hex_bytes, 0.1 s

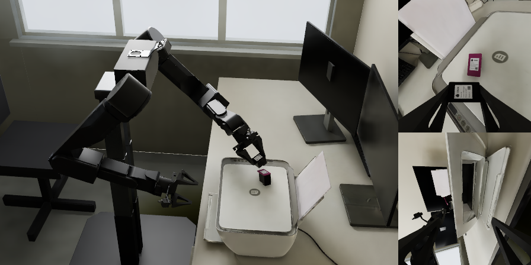R -27 1180 1321, 96 24 -11, -24 97 3, 98. L 228 1101 1430, 58 64 -50, -79 29 -54, 53. Base. Camera 1310, 0 56 83, 100 0 0

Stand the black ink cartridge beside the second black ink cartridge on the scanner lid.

80080080080080080000E80883F8067E4809823825800800800
